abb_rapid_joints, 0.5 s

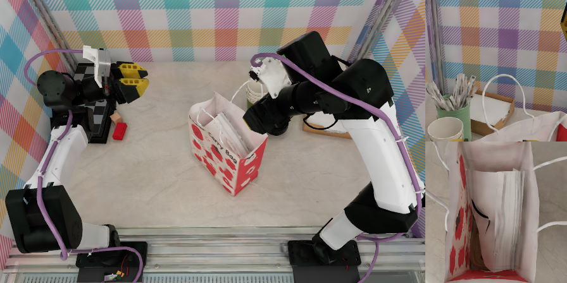R joints 41 90 133 -95 -2 -3, 230 -100 410, 44 43 -79, 70 -71 0, 69. L joints 5 79 60 47 82 -29, 323 169 410, 22 -97 6, -98 -22 2, 25. Camera -171 2 949, 51 1 -86, 0 -100 -1
T_ROB_R: MoveAbsJ [41.0,89.9,133.0,-95.1,-1.8,-3.4], vmax, fine, tool0;
T_ROB_R: g_MoveTo 68.6;
T_ROB_L: MoveAbsJ [5.2,78.8,60.1,47.0,81.9,-29.0], vmax, fine, tool0;
T_ROB_L: g_MoveTo 25.4;

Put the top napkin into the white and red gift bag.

Stop;
